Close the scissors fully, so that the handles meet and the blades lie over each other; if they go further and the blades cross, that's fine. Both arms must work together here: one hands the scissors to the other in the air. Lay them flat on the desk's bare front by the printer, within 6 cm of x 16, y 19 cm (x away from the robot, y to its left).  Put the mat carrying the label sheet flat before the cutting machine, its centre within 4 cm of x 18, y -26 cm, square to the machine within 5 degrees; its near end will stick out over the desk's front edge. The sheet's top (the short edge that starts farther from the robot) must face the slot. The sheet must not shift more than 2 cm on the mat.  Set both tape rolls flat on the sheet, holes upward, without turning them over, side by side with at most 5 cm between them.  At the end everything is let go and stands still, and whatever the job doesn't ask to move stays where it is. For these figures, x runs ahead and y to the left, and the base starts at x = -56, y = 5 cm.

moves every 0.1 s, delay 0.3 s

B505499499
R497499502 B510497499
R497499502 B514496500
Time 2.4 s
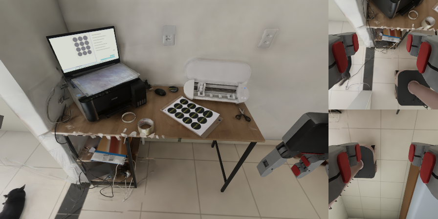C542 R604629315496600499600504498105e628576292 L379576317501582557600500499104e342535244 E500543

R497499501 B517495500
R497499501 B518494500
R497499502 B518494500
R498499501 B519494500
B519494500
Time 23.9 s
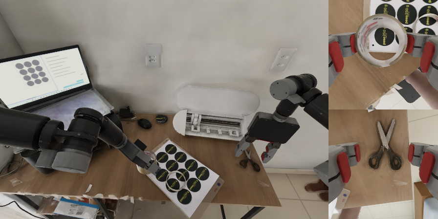C542 R613666353499600499596501472106e621572294 L489658339525593527572501431078e406550298 E500543

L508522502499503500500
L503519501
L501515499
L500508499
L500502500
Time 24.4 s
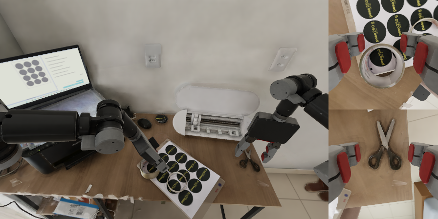C542 R613666353499600499596501472106e621572294 L502665344532593519551500414078e418558297 E500543

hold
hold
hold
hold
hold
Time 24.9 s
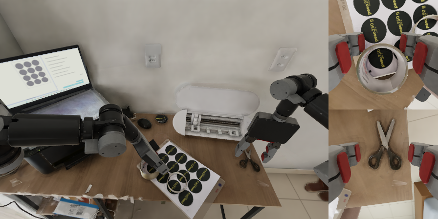C542 R613666353499600499596501472106e621572294 L502668344532593519551500414078e419560297 E500543

L500499500500501500515
L500498500500501500515
L500497500500500500518
L500496500500500500514
L496498497500500500505
L492500495
L486501492
L482501489
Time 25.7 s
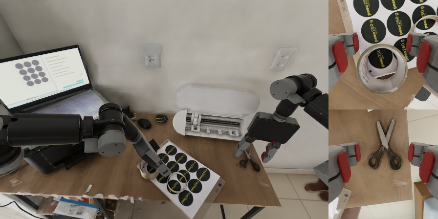C542 R613666353499600499596501472106e621572294 L503667343532593518551499414105e418559297 E500543

L480501488
L480501489
L485501492
L489501494
L494500497501500500472
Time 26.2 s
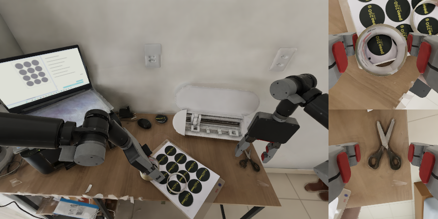C542 R613666353499600499596501472106e621572294 L494668338532593518550499414106e408558298 E500543

L499499500501500500472
L500499501500500500506
L500499500500500500508
L500500500500501500507
L499500500500500500507
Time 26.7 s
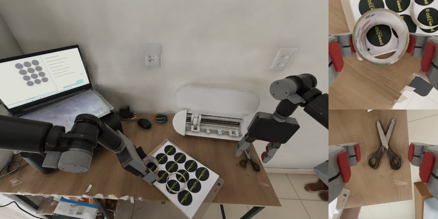C542 R613666353499600499596501472106e621572294 L490668336532593519551500414080e402558298 E500543

L500500500500500500507
L500500500500501500507
L500499500500500500507
L500500500500500500507
L500500500500500500507
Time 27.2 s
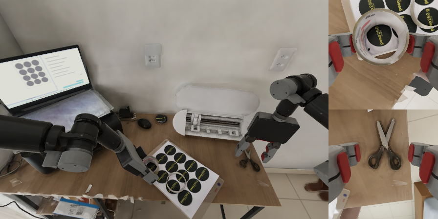C542 R613666353499600499596501472106e621572294 L490668336532593519550500414080e402558298 E500543

L500495500500500500507
L501491501500500500507
L508492505500500500507
L514496507500500500507
L519499510500500500507
L524500512500500500507
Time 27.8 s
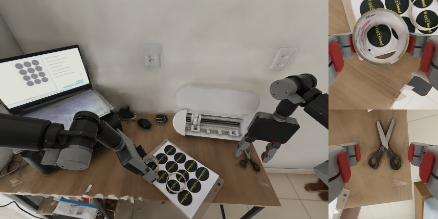C542 R613666353499600499596501472106e621572294 L491666337532593519551500414080e403557298 E500543

L520504509500500500506
L513507505500500500506
L507509502500500500507
L502509500500500500508
L500505499500500500508
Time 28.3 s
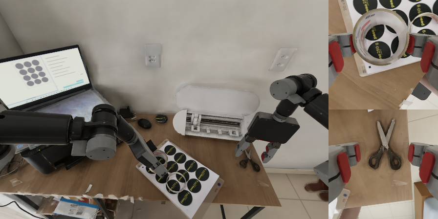C542 R613666353499600499596501472106e621572294 L500666342532593519551500414080e414558297 E500543

L500501500500500500507
L500500500500500500506
L500500500500500500507
L500500501500500500508
L500500500500500500507
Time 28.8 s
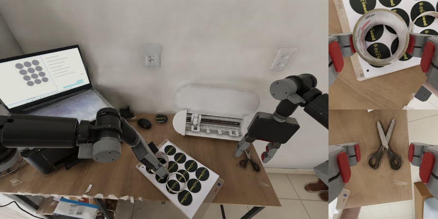C542 R613666353499600499596501472106e621572294 L501668342532593519551500414080e416559297 E500543

L500500500500500500506
L500500500500500500507
L500500500500500500508
L500500500500500500507
R499501494 L500499500500500500535
R497503489 L500499500500500500535
R496505481 L498492499500500500510
R495506476 L495486497
R496508485 L491472494
R499511493 L487460493
R500508497500500499489 L488457493499499498500
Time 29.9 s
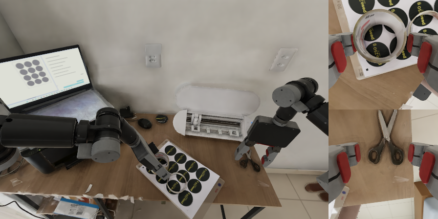C542 R611667347499600500596501472106e624578291 L501667341532593519550500413106e415558297 E500543

R500505498500500499489 L490458493498499497500
R499502498500500500492 L498472493495497493500
R499501498499501500491 L505483494492495489500
R500501499500500500496 L511490493488493484500
R500500499500500500491 L516494493485491480500
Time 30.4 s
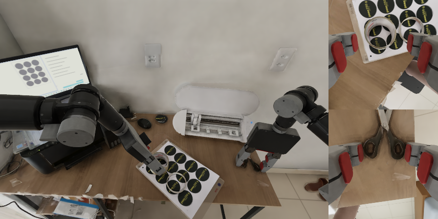C542 R611671343500600499596500472095e627584288 L495649337534593517551497414106e406549298 E500543

L516495492483490480500
R499499499500500500492 L516495493483491480500
R500497502500500500491 L517494493483490478500
R501495505 L517495492483490479500
R503495513 L517495491483491479500
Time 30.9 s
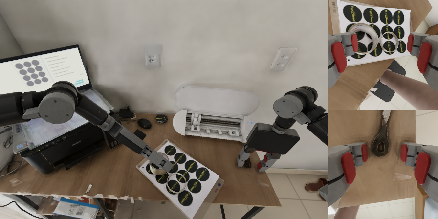C542 R611671343500600499596500472077e627584288 L502643333559581502556462427106e393558297 E500543

R505497519 L517495492483490479500
R506498525500500500493 L517495491482490479500
R508498528500501500495 L517496491482491479500
R505496521 L517495492482490478500
R503497514 L518495489482490478500
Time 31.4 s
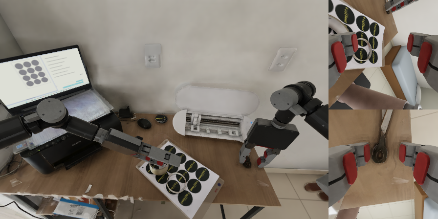C542 R612670348500600499596500472068e624579291 L512640328586550494542421455106e385580291 E500543

R501498507 L516495491484491481500
L515496493486492483500
L511498494490495488500
L505500498494497493500
L503498499498499496500
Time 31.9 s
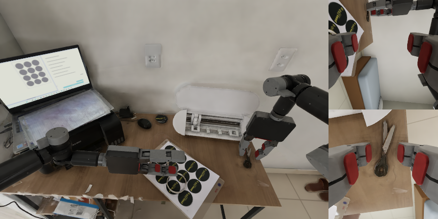C542 R615669357499600499596501471061e612562298 L521637325600509502510401492106e390602277 E500543

L501498500
hold
hold
hold
R500501500500502500496
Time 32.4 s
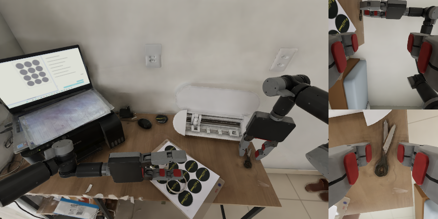C542 R615669357499600499596500471061e612562298 L524637323600500506500400500106e395608274 E500543

R500501500500505500500
R501502500500509500493
R501503500500512500495
R501504500499508500492
R500506500499503500489
R500505500499502500490
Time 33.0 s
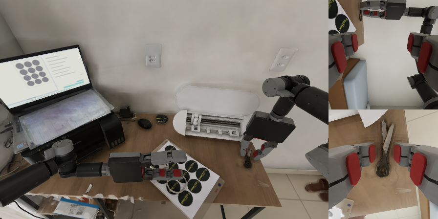C542 R615670357499600499593500464045e612562298 L524637323600500506500400500106e395608273 E500543

R500504500499501500494
R500503500
R500503501499500501491
R501502501499500501484
R501500500499501500494
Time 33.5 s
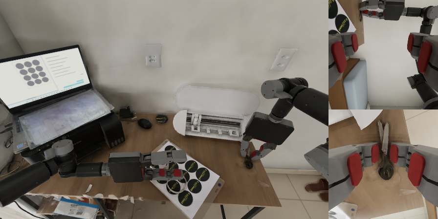C542 R615672357499600500590500457028e611562298 L524637323600500506500400500106e395608273 E500543

hold
hold
hold
hold
hold
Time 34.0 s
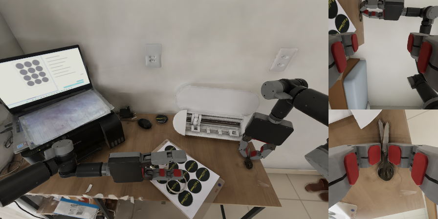C542 R615673358499600500590501457012e611562298 L524637323600500506500400500106e395608273 E500543

hold
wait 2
R500493500
R500486499
R500477499
R500470500
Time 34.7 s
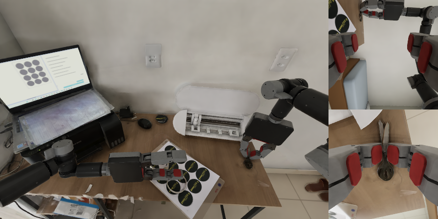C542 R615673358499600500590501457012e611562298 L524637323600500506500400500106e395608273 E500543

R500475501
R500481500e524515495
R500490500e523520496
R499500503e513514497 L500502499e503496499
Re510508497 Le507489500
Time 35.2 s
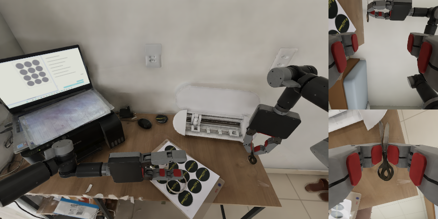C542 R614660357499600499590501457012e612556298 L524636323600499505499400500106e395608273 E500543

Re509505498 L500495501
Re509507498 L500496499
R501502501e508508498 L501500498e506494499
Re508506498 Le510488499
R500496498e509503498 L500495501e504491498
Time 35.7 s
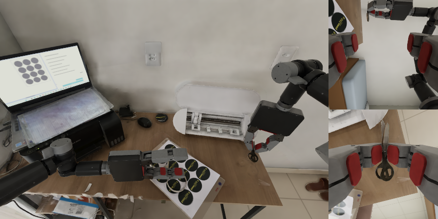C542 R611657358498600499590501457011e612557299 L521633324600499506499400500106e390607274 E500543

R499497500e510506498 L500497499
Re509508498
R502504502e508509498 L501503498e508494499
Re508506498 Le510488499
R499496498e510504498 L500496501e504491498
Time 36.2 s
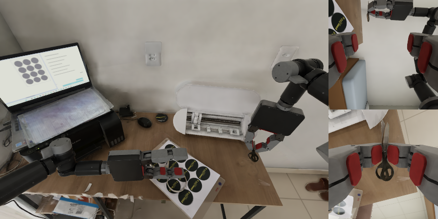C542 R611656358498600499590501457011e612557299 L521633324600499506499400500106e389607274 E500543

R499498499e511508497 L500497500
Re510510498
R501504501e508510498 L500505499e508494499
Re508506498 Le511489499
R500496499e509502498 L500496501e504491498
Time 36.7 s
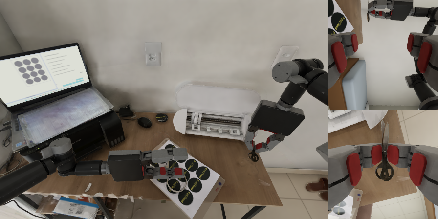C542 R611657358499600499590501457011e612556299 L521633323600499506499400500106e389607274 E500543

R500497501e508505498 L501495500
Re510510497
R500504501e509511497 L499505499e508495498
Re509507497 Le510490498
R500497499e509503498 L500496501
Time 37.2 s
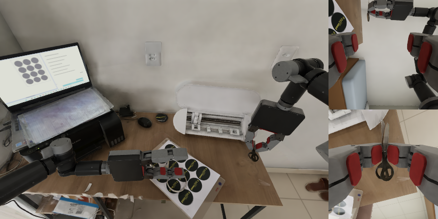C542 R611656358499600499590501457011e612556299 L521633323600499506499400500106e389607274 E500543

Re509506498 L501496499
R501503501e509510498 L500504499e507494499
Re509508497 L500502501e510489499
R499497499e509504498 L500497501e504492498
R500498500e509506498 L500498500
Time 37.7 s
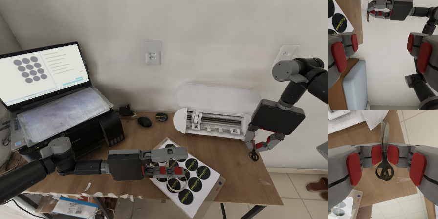C542 R612656358499600499590500457011e612556299 L521633324600500506500400500106e389607274 E500543

R500501500e509509498 L500500499
R500504501e508510498 L500503498e508494499
Re509506498 Le510488499
R498496499e509503498 L501496501e505491498
R500497500e509505498 L500497501
